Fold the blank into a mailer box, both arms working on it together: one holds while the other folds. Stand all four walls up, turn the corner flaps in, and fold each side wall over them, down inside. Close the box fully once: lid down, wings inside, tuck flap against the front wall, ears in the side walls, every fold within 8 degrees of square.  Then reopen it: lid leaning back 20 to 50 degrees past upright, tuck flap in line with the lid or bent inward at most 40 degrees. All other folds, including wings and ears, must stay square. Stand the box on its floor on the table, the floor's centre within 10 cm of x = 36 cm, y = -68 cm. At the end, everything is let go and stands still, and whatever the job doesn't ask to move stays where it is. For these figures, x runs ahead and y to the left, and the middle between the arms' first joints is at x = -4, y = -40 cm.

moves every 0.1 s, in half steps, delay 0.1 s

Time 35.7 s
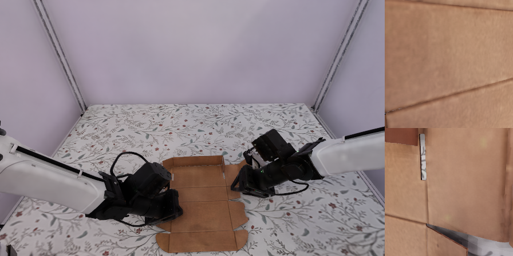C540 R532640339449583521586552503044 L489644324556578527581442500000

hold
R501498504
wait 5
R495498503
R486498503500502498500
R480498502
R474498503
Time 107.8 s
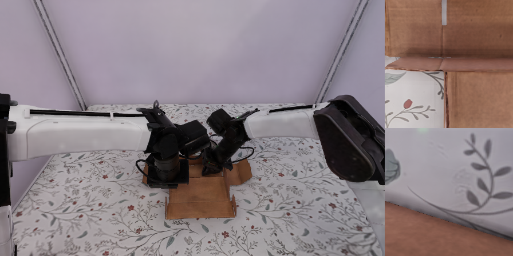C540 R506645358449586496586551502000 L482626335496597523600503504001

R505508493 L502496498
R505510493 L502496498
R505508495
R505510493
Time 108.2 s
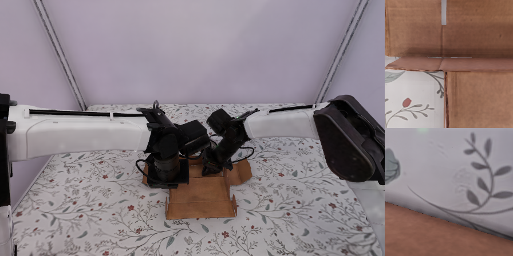C540 R506645358449586496586551502000 L482626335497597522600502505001

R505510493 L498496500
R505510493 L496496501
R505510493 L498496500
R505510493 L498498498
R505510495
R505510495
R505510495 L498498498502502502540
R505510495 L498498498502502502540
R505510495 L496498501503502504540
R505510493 L490506502501502506528
R505510495 L490512500500502508523
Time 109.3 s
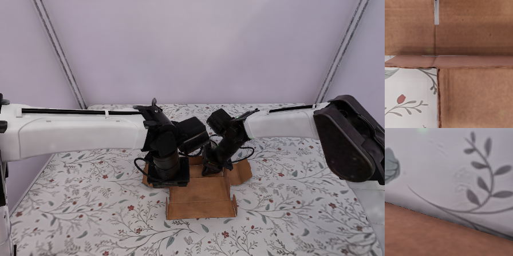C540 R506645358449586496586551502000 L483625335500597523600499505050

R505510495 L490512500500500508510
R505508495 L490512500500500508500
R505508495 L490512500499500506500
R505510495 L490512500499500506500
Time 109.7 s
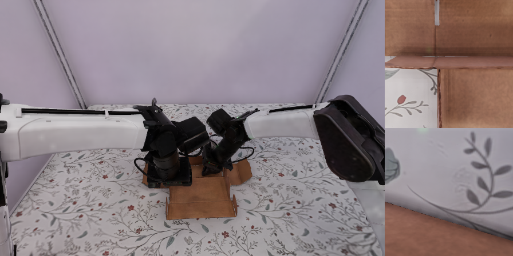C540 R506645358449586496586551502000 L483624335500597523600499505066

R505510495 L498512498498502502500
R505508495 L504510499498502500500
R505508495 L513514503495506485500
R505510495 L520516508494508471500
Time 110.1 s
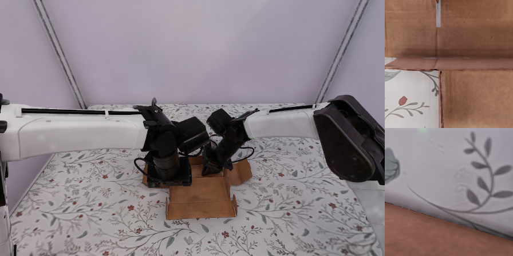C540 R506645358449586496586551502000 L483625335500597523600499504066

R505510495 L522520510492508459500
R505510495 L524504516492506451500
R505508495 L533484522497506444500
R505508495 L539478521498508441500
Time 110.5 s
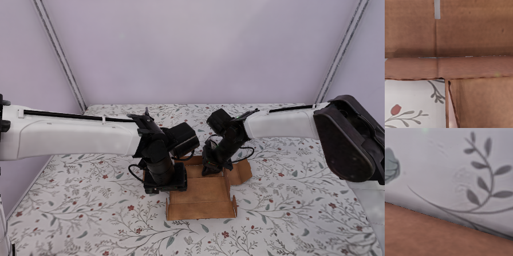C540 R506645358449586496586551502000 L481631335512598517599487504066

R505510495 L539482519496510442500
R505508495 L538484517496510442500
R505510495 L532488518495508444500
R505508495 L526488515495508446500
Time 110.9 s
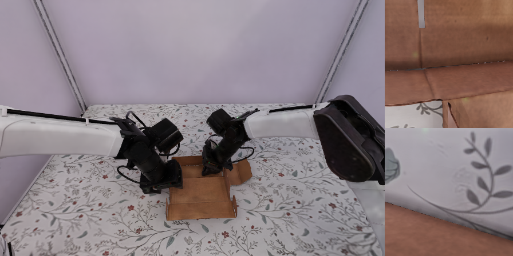C540 R506645358449586496586551502000 L481633336529595514595471504066

R505508495 L523486524498508460500
R505508495 L519484531501506473500
R505510495 L521480543504506481500
R505508495 L518484549503506485500
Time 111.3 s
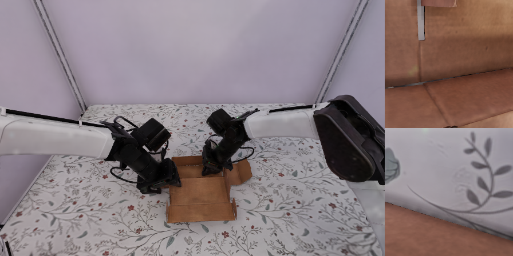C540 R506645358449586496586551502000 L480635339540591511591459506066

R505508495 L522484559503506487500
R505508495 L523484561503506487500
R505510495 L525486552502506489500
R505510495 L526488546500506490500
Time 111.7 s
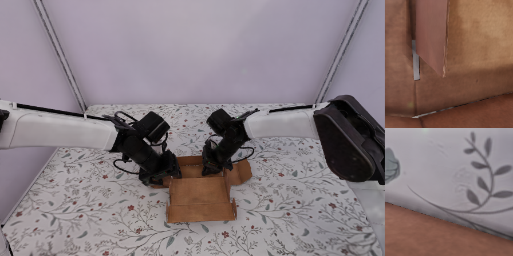C540 R506645358449586496586551502000 L481634347542590513590457505066

R505510495 L530490537498504490500
R505510493 L531490530498504490500
R505508495 L531490520498504492500
R505508495 L529488514498504492500
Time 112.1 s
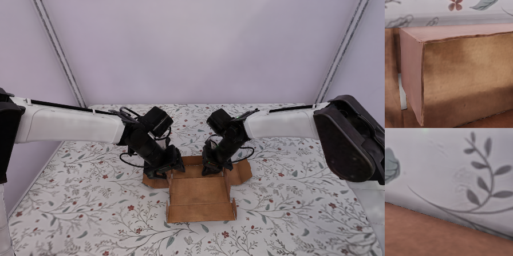C540 R506645358449586496586551502000 L484634352542590513590457505066

R505510495 L524488509500504492500
R505510495 L522490506500504492500
R505510495 L517492505498504492500
R505508495 L517492505498504492500
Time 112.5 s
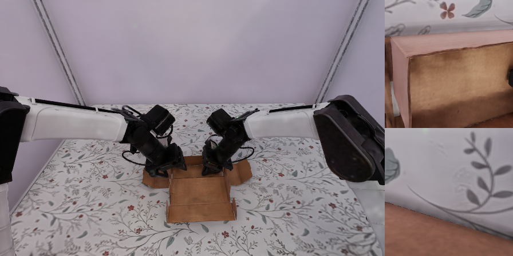C540 R506645358449586496586551502000 L485634353542590513590457505066

R505510495 L502488500496504493500
R505510495 L487486497497506495500
R505508495 L468462492497506496500
R505508495 L449440492498506500500
R505510495 L437430491500506500514
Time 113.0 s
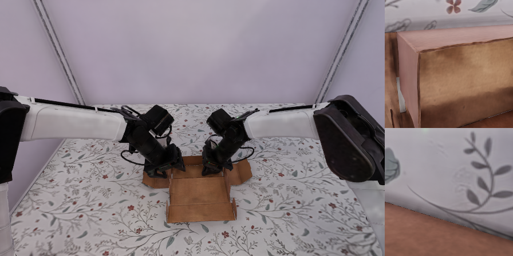C540 R506645358449586496586551502000 L482634352541590510591458505066

R505508495 L439430492502506498514
R505508495 L447444492503506495509
R505510495 L465468489499506496500
R505510495 L469482486497506496500
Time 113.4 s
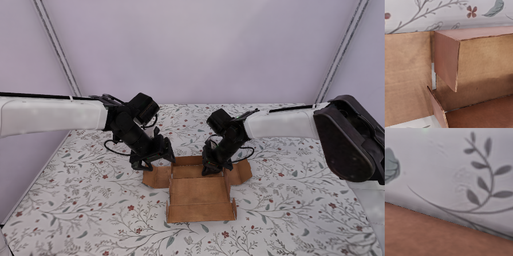C540 R506645358449586496586551502000 L473624353540591512591459504080

R505508495 L472488485497504496500
R505508495 L471486488
R505508495 L474480491
R505510495 L478478494503502493500
